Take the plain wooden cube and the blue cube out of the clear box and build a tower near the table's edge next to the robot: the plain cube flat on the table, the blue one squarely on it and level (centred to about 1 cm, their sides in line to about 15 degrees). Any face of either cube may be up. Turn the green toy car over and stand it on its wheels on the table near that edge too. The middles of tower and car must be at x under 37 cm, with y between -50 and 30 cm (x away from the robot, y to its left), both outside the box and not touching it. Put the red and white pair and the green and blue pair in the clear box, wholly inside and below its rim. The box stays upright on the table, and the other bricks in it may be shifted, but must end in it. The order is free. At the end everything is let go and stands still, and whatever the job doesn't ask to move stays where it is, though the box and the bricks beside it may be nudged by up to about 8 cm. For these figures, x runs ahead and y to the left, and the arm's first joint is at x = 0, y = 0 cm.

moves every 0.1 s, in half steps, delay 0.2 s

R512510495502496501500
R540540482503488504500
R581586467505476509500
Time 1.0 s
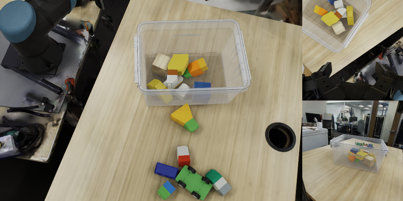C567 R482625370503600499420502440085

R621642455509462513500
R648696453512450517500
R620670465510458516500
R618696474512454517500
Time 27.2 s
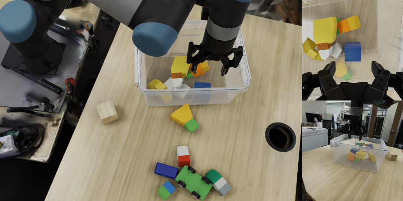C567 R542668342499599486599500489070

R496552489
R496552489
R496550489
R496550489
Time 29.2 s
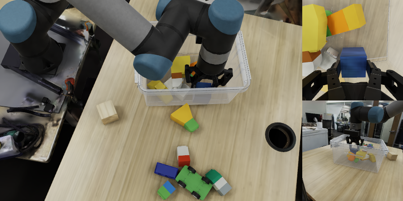C567 R542688339499599486599499489048

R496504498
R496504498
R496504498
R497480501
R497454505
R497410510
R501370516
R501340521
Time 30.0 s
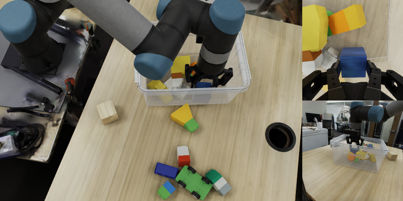C567 R542685340498599487599500490048

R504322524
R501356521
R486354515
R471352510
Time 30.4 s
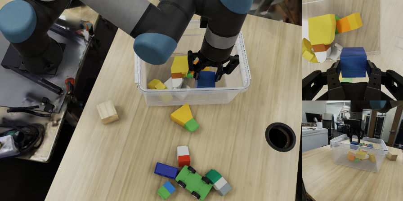C567 R542668342498599487599501489048

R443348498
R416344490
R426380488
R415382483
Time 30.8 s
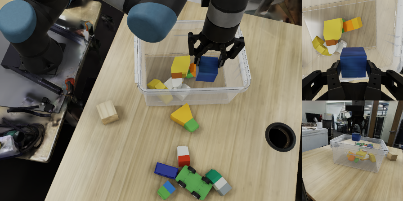C567 R538651343498599487599501490048

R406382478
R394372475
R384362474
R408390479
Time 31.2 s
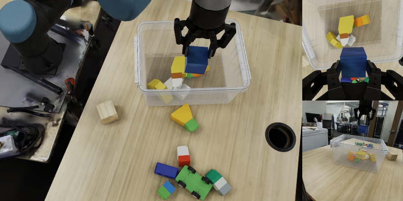C567 R527637341498599487599501490048

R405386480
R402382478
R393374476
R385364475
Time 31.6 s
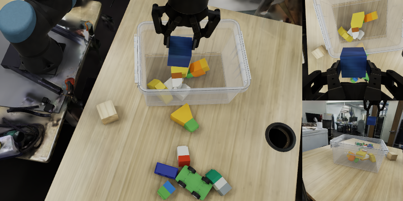C567 R516624338498599487599501490048

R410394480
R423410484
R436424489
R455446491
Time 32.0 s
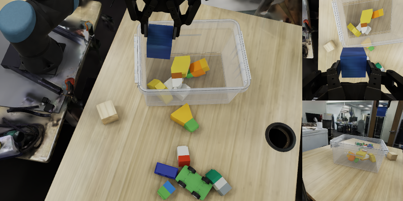C567 R504610335498599487599501490048

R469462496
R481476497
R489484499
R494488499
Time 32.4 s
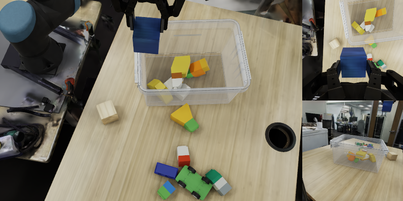C567 R499605334498599487599501490048

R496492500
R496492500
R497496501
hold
